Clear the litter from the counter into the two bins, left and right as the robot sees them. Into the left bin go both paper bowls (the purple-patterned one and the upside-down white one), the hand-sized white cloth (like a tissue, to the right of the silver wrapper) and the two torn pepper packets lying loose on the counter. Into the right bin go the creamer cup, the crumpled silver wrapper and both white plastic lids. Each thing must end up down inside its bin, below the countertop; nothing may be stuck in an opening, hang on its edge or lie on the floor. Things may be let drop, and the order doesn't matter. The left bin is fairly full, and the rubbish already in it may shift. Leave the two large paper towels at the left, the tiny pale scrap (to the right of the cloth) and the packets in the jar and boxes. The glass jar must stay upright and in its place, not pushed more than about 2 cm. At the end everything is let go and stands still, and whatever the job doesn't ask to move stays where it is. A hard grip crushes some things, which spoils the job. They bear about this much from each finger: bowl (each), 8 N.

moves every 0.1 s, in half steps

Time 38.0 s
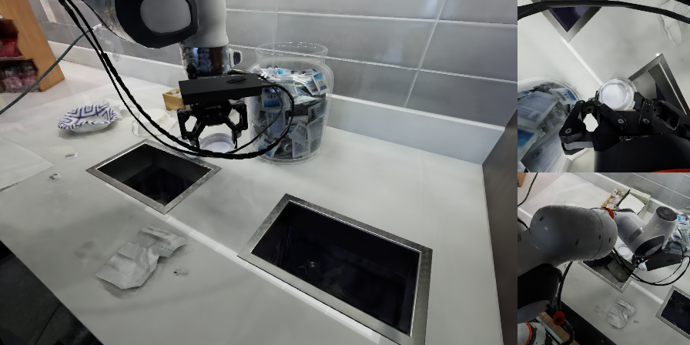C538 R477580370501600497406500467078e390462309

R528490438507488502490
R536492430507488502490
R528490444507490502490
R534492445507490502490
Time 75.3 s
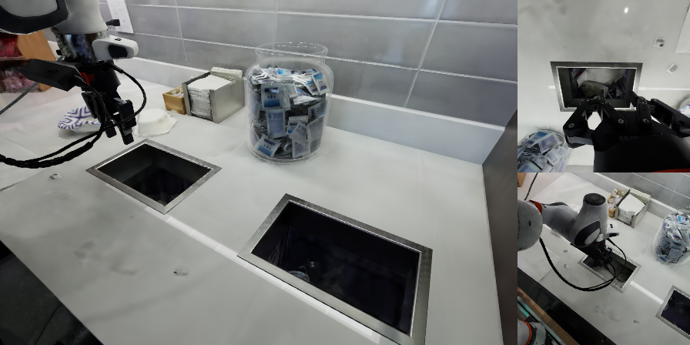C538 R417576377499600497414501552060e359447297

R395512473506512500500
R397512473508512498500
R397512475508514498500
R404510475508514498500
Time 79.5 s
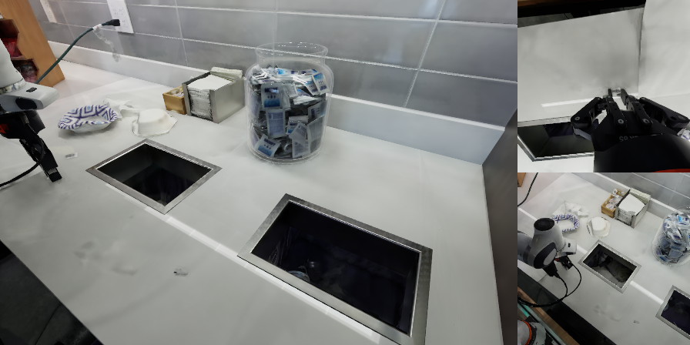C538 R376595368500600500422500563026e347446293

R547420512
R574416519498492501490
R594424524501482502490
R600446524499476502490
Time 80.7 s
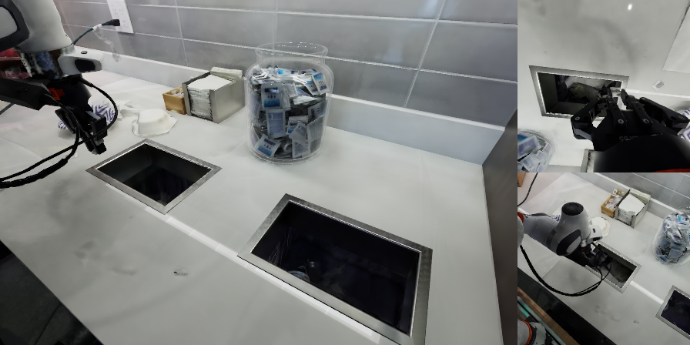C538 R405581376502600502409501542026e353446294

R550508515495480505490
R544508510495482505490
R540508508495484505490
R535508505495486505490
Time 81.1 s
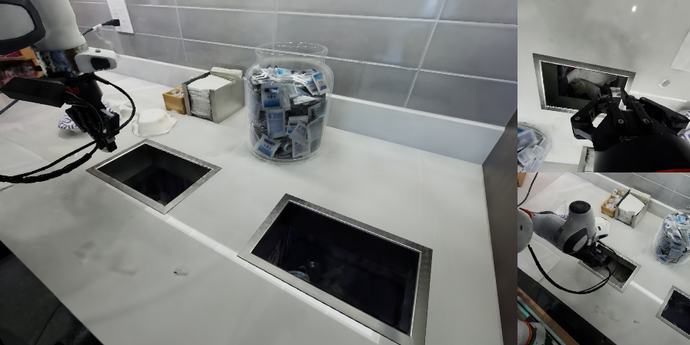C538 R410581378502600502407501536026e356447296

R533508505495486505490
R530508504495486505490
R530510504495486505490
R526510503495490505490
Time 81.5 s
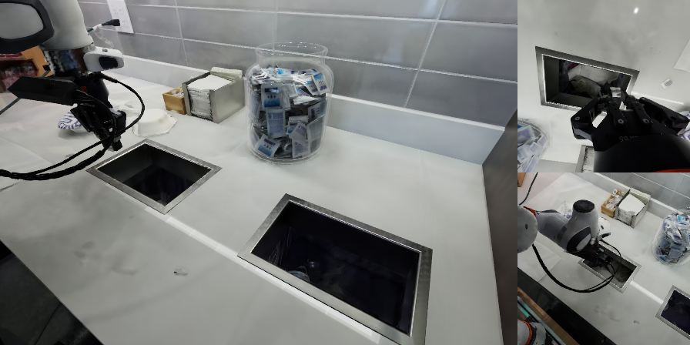C538 R412581379502600502405501532026e358448298

R521510500495492505490
R516508500495494504490
R514508498497494503490
R513508496497494503490
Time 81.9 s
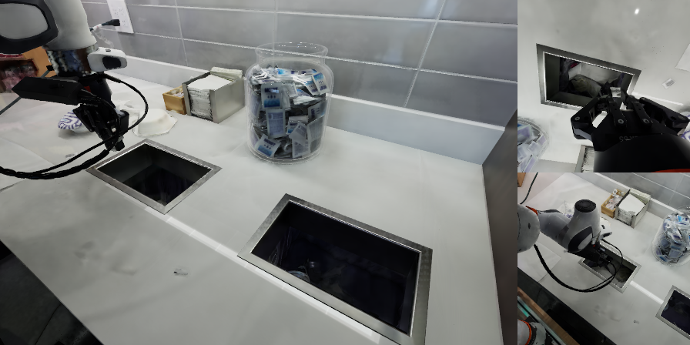C538 R413582379502600501405501531026e359448298

R513508496497494505490
R512506497497496505490
R508506500
R503504503
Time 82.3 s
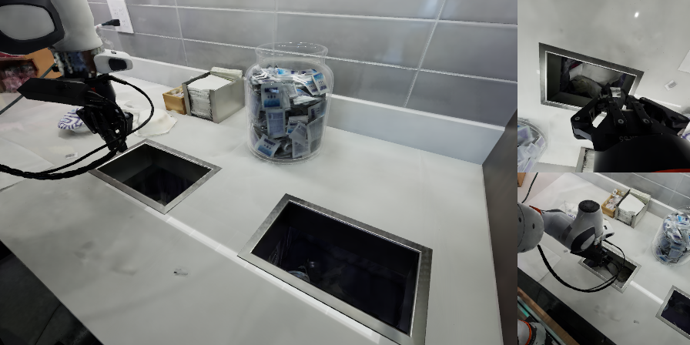C538 R415583379500600500404500529026e361448299

hold
R497500503
R496498501
R496496499
R496496499
R496496499
R496496499
R496496499
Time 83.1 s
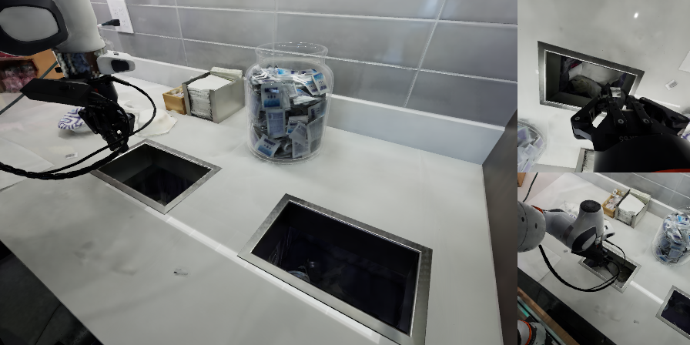C538 R415583379500600500404500529026e361448300

R496496499
R496496499
R498496499
R498498499
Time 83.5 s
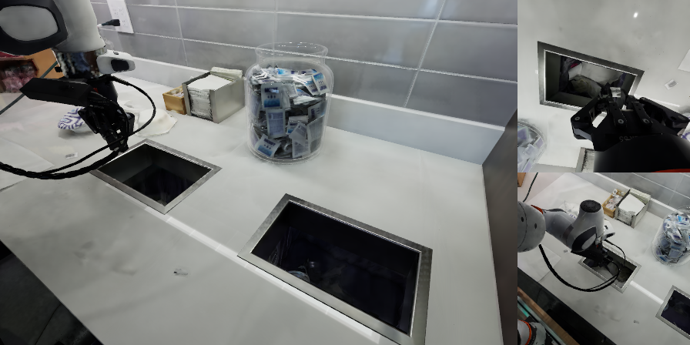C538 R415583379499600500404499529026e361448300

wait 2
R498502499
R498502499
R498502499
R498496499500500500524
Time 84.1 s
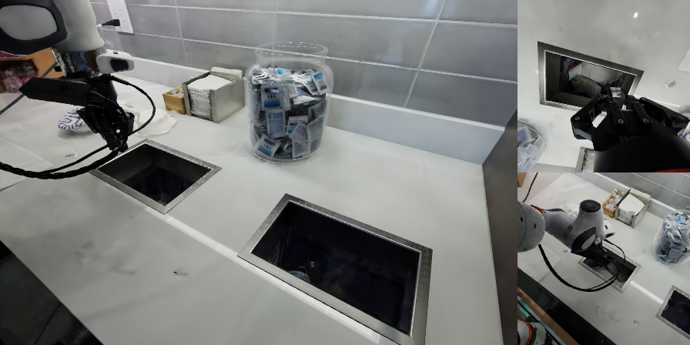C538 R415583379499600500404499529026e361448300

R498488499499500498524
R471490508499484498534
R444492516500470500525
R420498525500460500516
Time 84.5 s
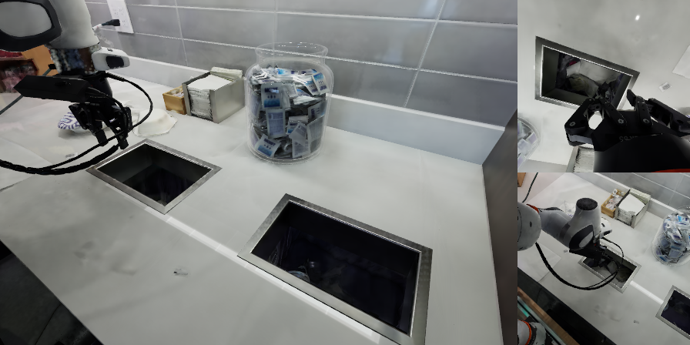C538 R410582381499600500402499521057e359448299

R409502525500454500506
R408502526499452498500
R411504525501452498500
R414502526502452499500
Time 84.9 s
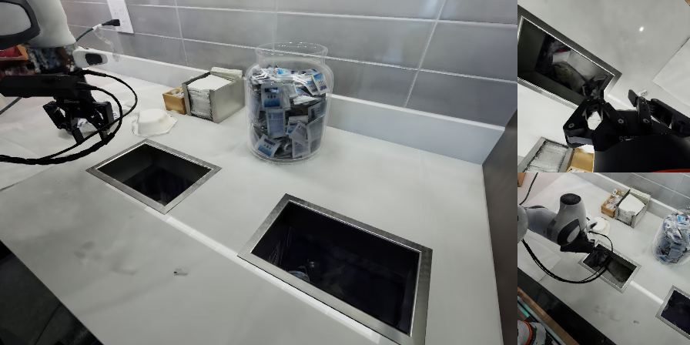C538 R396582385499600499400499496060e356447299

R416504528502452499500
R417504529504452499500
R417504531504452499500
R417512531504454499500
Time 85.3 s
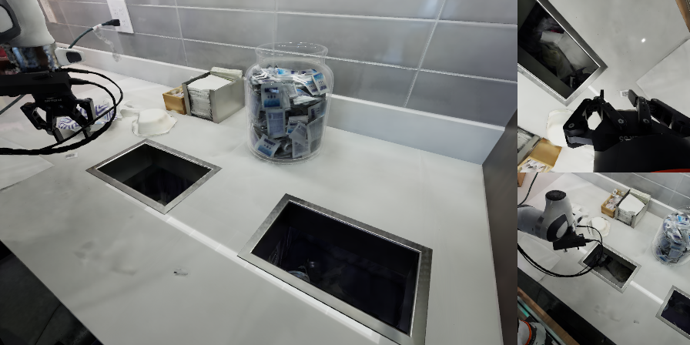C538 R382583388499600498404498472060e353447299

R426518531504460499500
R444520528506470498500
R467534524506482498500
R486544518504492499500
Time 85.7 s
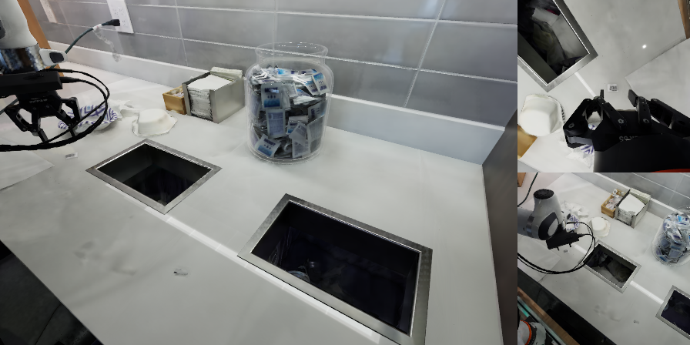C538 R372584390499600498409499458060e352447300

R497552518
R503550518
R503546518
R503540520
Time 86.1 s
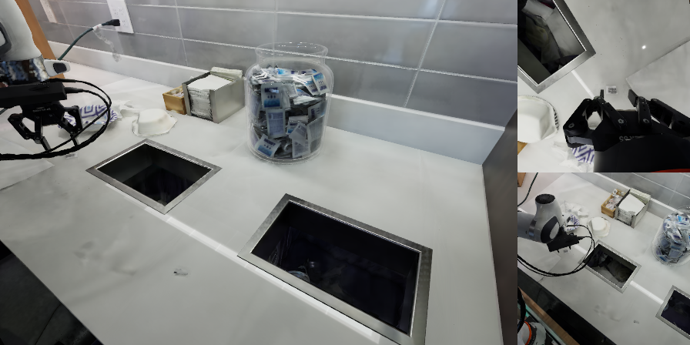C538 R371590390498600498410498456060e354449303

R503534520
R503532520505502496500
R503530518505502496500
R503528518
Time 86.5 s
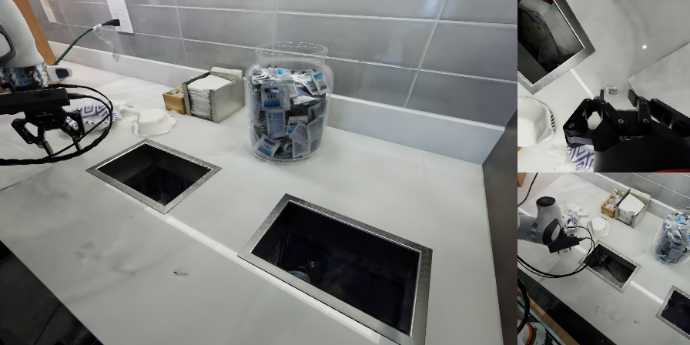C538 R370593391498600499410498456060e356449306

R504522515
R504516515
R506512515
R506510515
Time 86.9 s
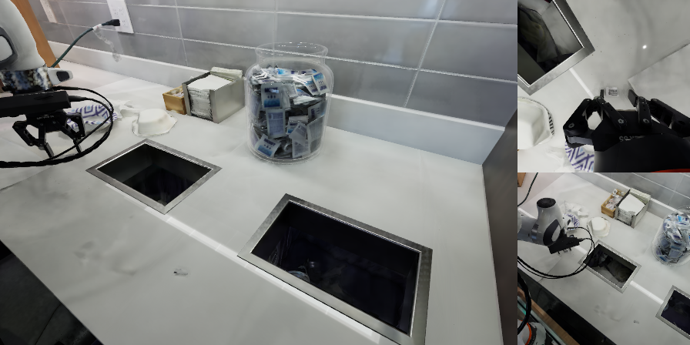C538 R370594391498600499410498456060e356450307

R506510515503504497500
R506510513
R503508510
R504504507
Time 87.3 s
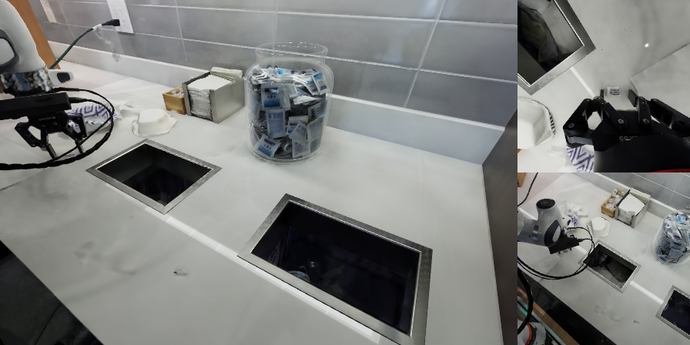C538 R370596392499600500410500457060e357450308

R504500507
R504498505
R501498504
hold
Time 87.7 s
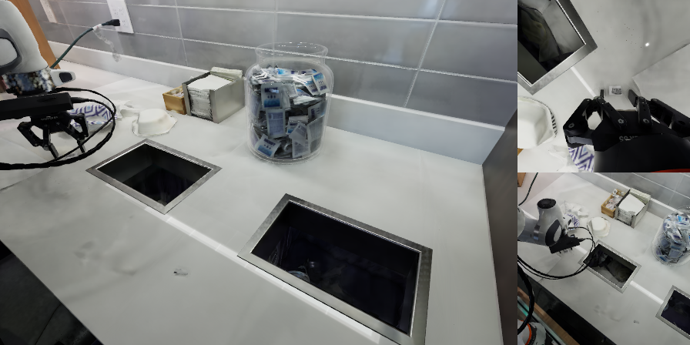C538 R371596393499600500410500457060e358451309

hold
hold
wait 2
R499500498498500499460
R499502498498500499460
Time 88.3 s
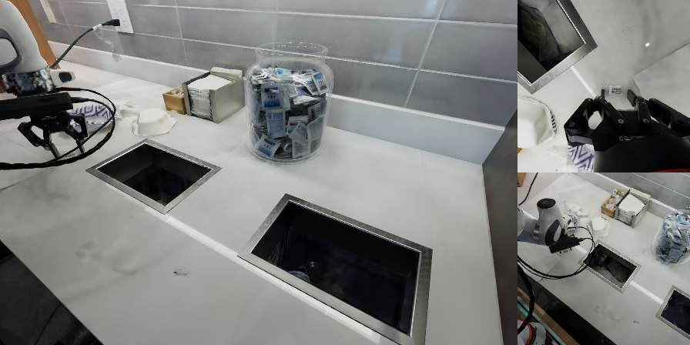C538 R371596393500600500410500457051e358451309

R499502498498500501460
R499502498498500501460
R500500500
R500500500500500500505
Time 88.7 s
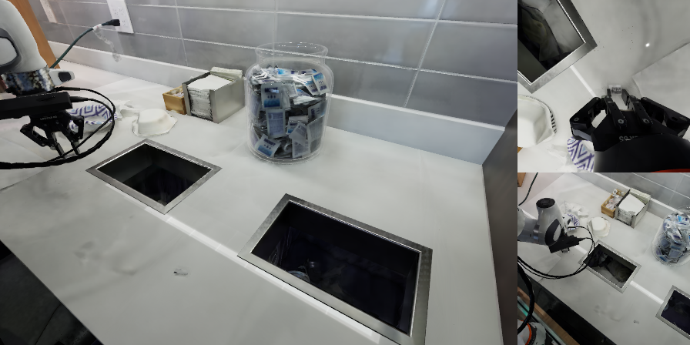C538 R371596393500600500410500457031e358451309

R500500500500500500505
R500500500500500500505
R500500500500500500464
R500500500500500500464
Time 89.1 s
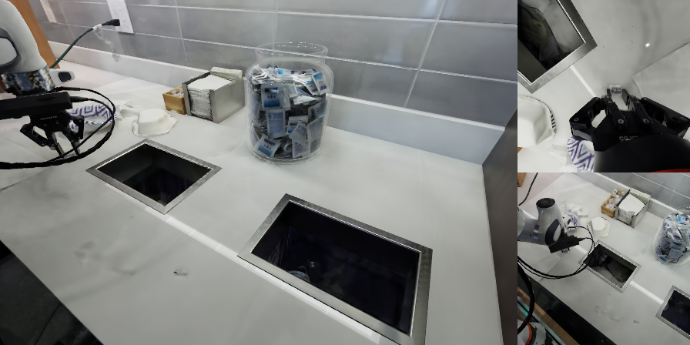C538 R371596393500600500410500457031e358451309

R500500500500500500468
R500500500500500500469
R500500500500500500469
R500500500500500500469
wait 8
R527462499
R553426498
R580420496500496500490
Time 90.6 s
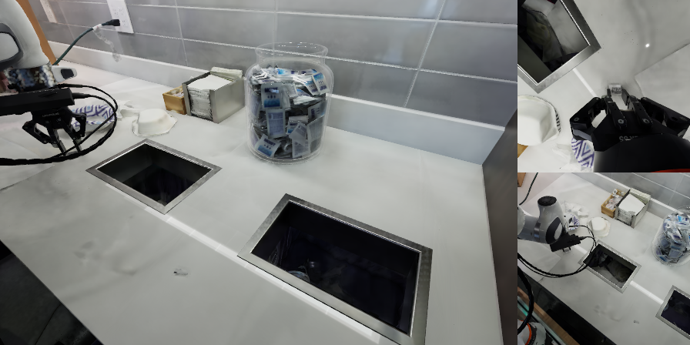C538 R374592394501600500409500458031e357450307

R594424495502492501490
R597442490502488501490
R563466489501488504490
R562482491499486504490
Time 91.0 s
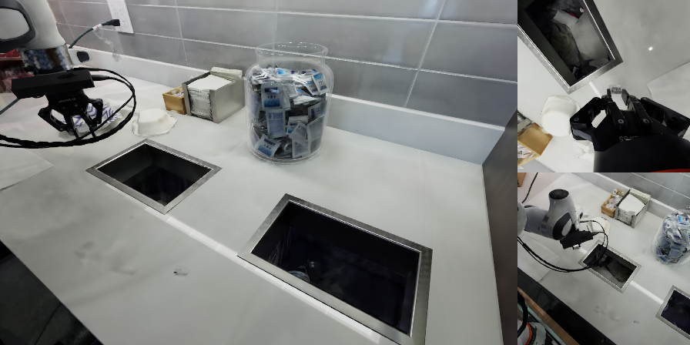C538 R389584393502600500411502454031e357449303

R565490494499484504490
R578492497499480504490
R564496499502484506490
R570500499502484506490
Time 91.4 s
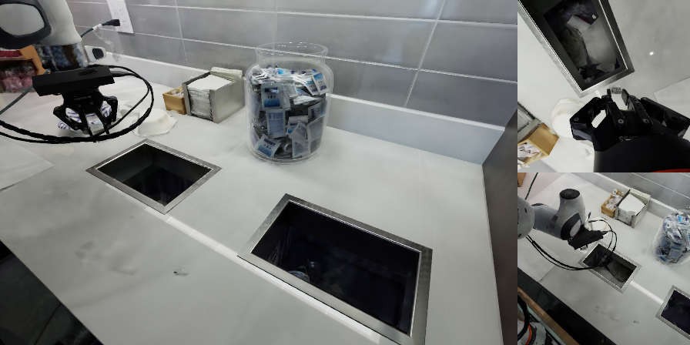C538 R399583392502600500414502449031e360449304

R575502500500482506490
R579502501499480504490
R568502504499484504490
R559502504501484504490
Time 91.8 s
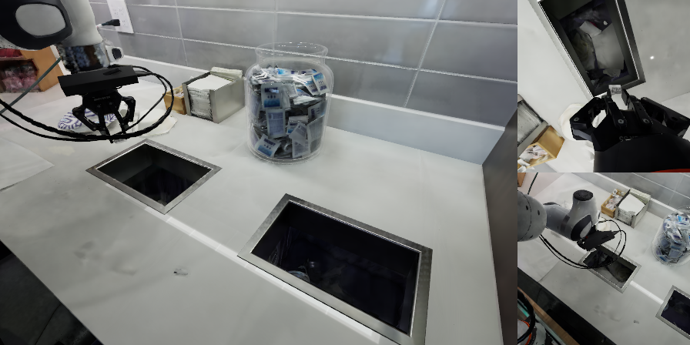C538 R410583392501600500417501444031e364450305

R551502504501484504490
R547502504501484504490
R542500501499486504490
R535500500499488502490
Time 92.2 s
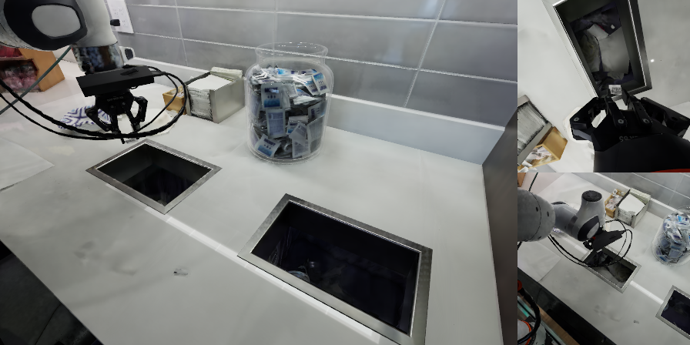C538 R417583392501600500420501440031e367452307

R530500502499490502490
R525500501501490502490
R523500502501490502490
R523500500501490502490
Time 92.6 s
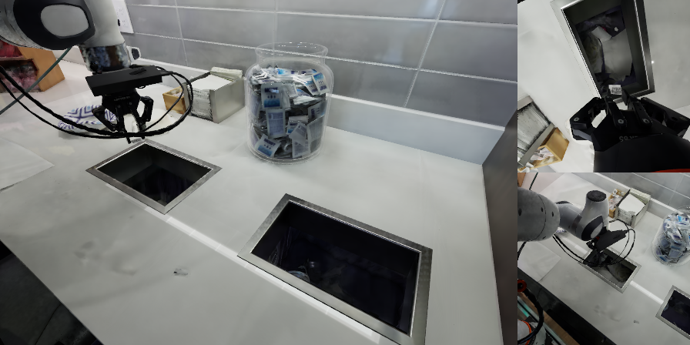C538 R420583392501600500422501438031e368452308

R525500499501492502490
R518500499501492502490
R512500499501492502490
R508500500499494502490
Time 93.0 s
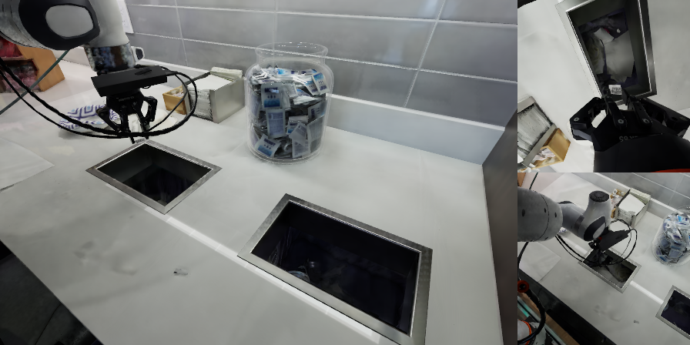C538 R422583392501600500422501437031e369453308

R504500499499494502490
R504498499501494502490
R504500499
hold
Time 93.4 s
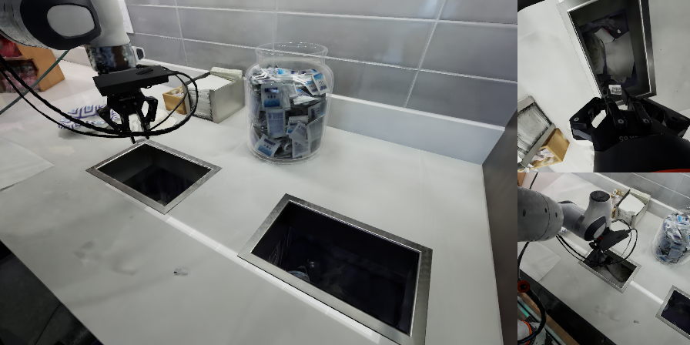C538 R423583392500600500423500436031e369453308

hold
hold
R497500503
R495500504
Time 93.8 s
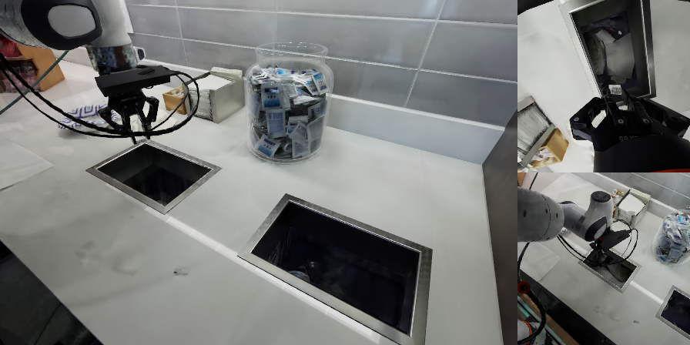C538 R423584391500600500424500435031e370453308

R495500504
R495500504
R495500504
hold
hold
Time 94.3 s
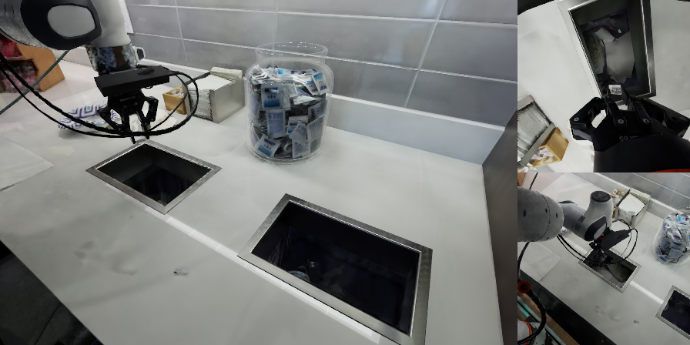C538 R423583392500600500424500435031e370453308

hold
hold
hold
R500494500500500500524
R500488500500500500524
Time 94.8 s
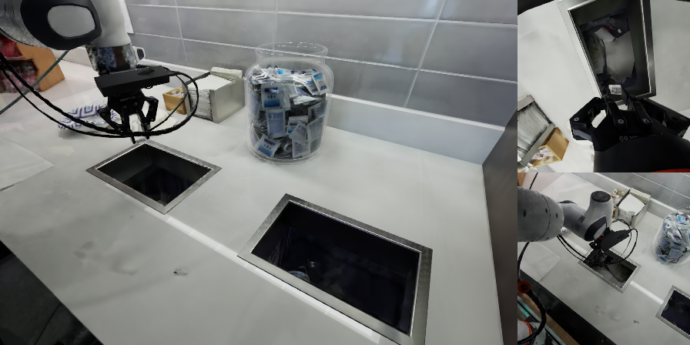C538 R423583392500600500424500435035e370453308

R489486528500496500540
R478486554500492500540
R467488574498488501534
R462494587498486501524
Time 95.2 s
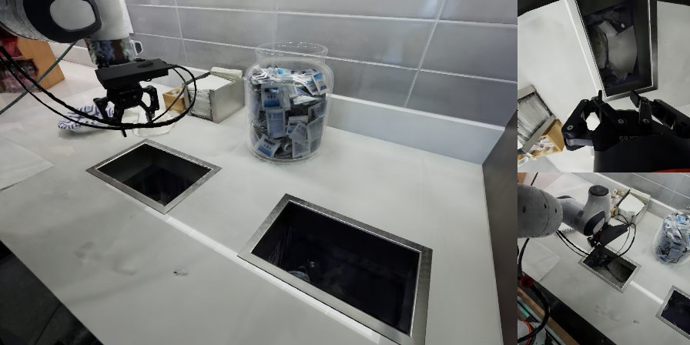C538 R419581399499600501427500432072e370454310

R464498593498486499514
R468502592498488499505
R471504591497488497500
R473504590495488495500
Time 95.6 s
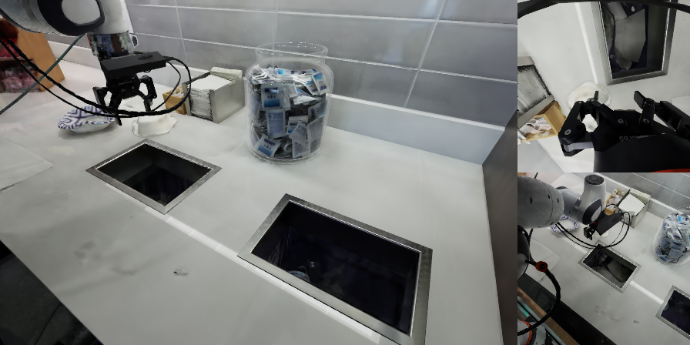C538 R413580412497600502433500426082e372457316

R475502590495490495500
R474502592494490493500
R474502594496490493500
R476502592496490493500
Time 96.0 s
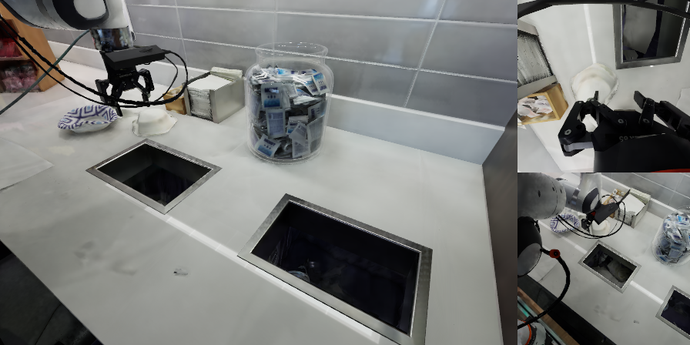C538 R407580425497600502439499421082e374461323

R476502594496490495500
R478504591496490495500
R481504586496492493500
R488506568496494493500
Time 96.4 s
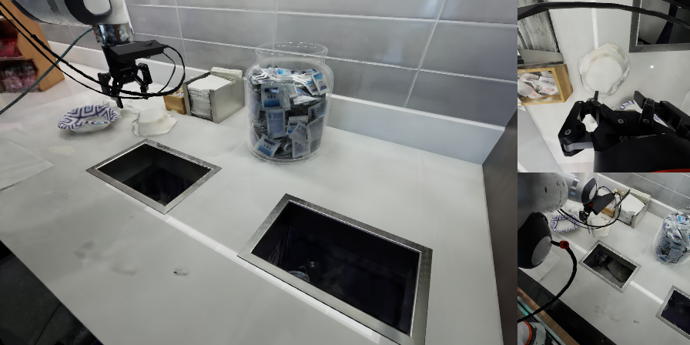C538 R402579438496600501444499417082e375467330

R493516556496498493500
R496524545496500493500
R500528535496502493500
R500528529495502491500
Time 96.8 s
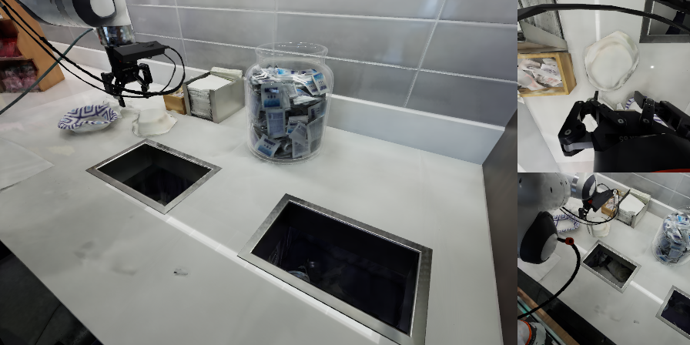C538 R400581444496600501446499416082e376471334

R501524525497502490500
R500518523497502490500
R502516520497502490500
R501514518497502490500
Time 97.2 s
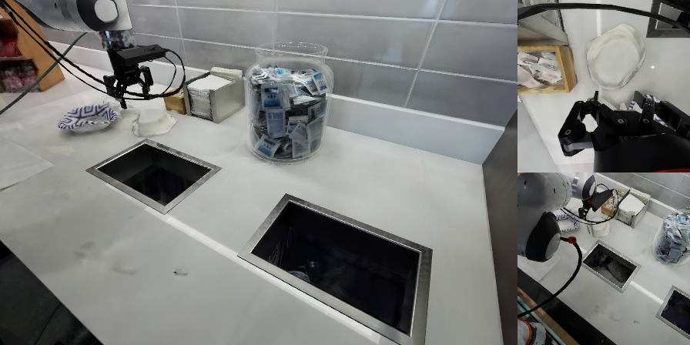C538 R399584447496600501447499415082e376474337

R501516518497502490500
R502514514495504491500
R505510509495504491500
R508508506495504491500
